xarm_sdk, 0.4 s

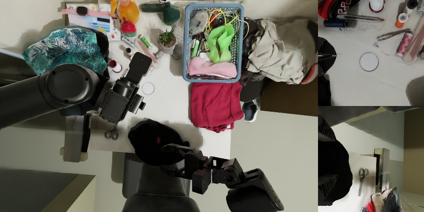R 137 5 110, -8 86 -50, 100 9 0, 57. L 341 123 107, 0 -1 -100, -38 -93 1, 1. Camera 348 36 706, -4 -1 -100, 8 -100 1
right.set_servo_cartesian([136.6, 4.8, 110.2, -179.9, -60.1, 95.3])
right.set_gripper_position(512)
left.set_servo_cartesian([341.1, 122.5, 106.7, 179.5, -0.2, -22.0])
left.set_gripper_position(8)

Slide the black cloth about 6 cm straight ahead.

right.set_servo_cartesian([175.7, 4.4, 110.7, -180.0, -60.1, 95.1])
right.set_gripper_position(472)
left.set_servo_cartesian([342.9, 124.7, 107.8, 180.1, -0.3, -27.2])
left.set_gripper_position(0)
